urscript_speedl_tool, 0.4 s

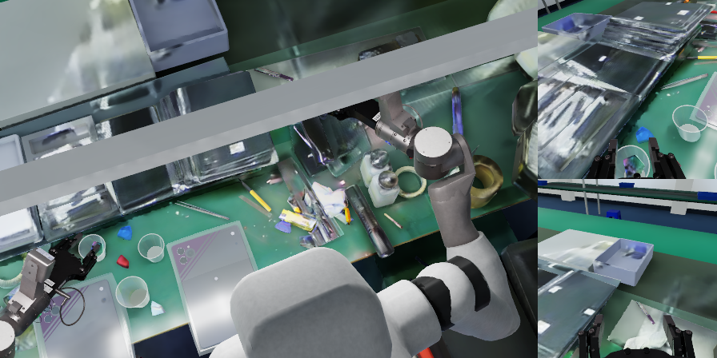R 128 1058 668, -67 26 70, 72 -1 70, 70. L -382 1216 386, 45 35 82, 84 13 -52, 37. Camera 1329, 0 92 40, 100 0 0

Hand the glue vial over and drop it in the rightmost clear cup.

speedl(in_tool([0.000, 0.000, 0.000, 0.00, 0.00, 0.00]), a=5) # right
rq_move(0) # right
speedl(in_tool([0.016, -0.014, -0.001, -0.04, 0.05, 0.12]), a=5) # left
rq_move(123) # left
